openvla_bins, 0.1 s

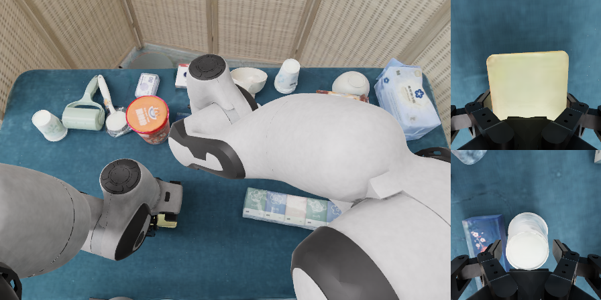R -36 -29 857, -1 38 93, -18 91 -37, 68. L -187 167 832, -1 37 93, -7 93 -37, 85. Camera 857, 1 -37 -93

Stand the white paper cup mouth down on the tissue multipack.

128 128 129 129 128 128 168 128 128 128 128 128 128 255
